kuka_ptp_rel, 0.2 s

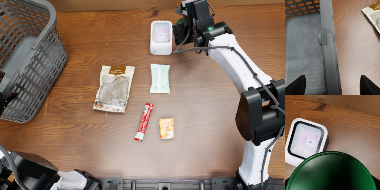R joints 18 120 101 -32 1 1, 538 -78 167, 62 18 -77, 27 -96 -1, 68. L joints 56 95 99 -80 38 84, 271 469 290, 62 -18 -77, -48 -86 -18, 59. Camera 24 34 915, 34 5 -94, 0 -100 -5

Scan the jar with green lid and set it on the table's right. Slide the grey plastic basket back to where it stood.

R: PTP_REL {A1 -2.69, A2 -2.47, A3 -4.05, A4 0.51, A5 0.00, A6 0.54}
R: GRIP(61.6)
L: PTP_REL {A1 -1.06, A2 -4.71, A3 -2.56, A4 0.04, A5 0.56, A6 -3.18}
L: GRIP(59.6)
